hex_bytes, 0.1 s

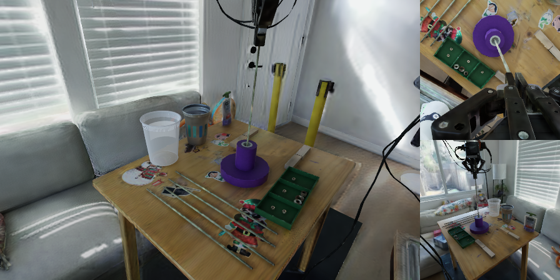R 109 65 577, 0 100 2, -5 -2 100, 7. Camera 424, 1 48 88, 100 -2 0

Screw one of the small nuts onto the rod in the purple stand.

8018017F98017ED7F7FFF
